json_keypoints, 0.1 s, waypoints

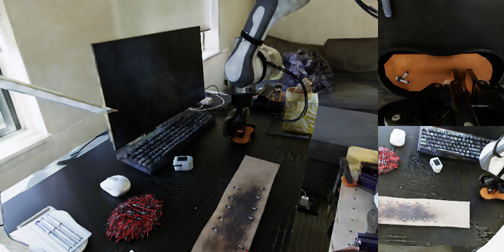R 478 -216 34, -3 1 -100, -13 99 1, 14. Camera 158 611 497, 50 -75 -44, -84 -54 -5
{"arm": {"points": [481.8, -217.4, 154.0, 480.1, -232.8, 33.9, 475.9, -199.3, 34.3]}}

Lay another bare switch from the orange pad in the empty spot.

{"arm": {"points": [486.9, -221.4, 148.1, 483.5, -239.0, 28.3, 479.3, -205.9, 28.2]}}
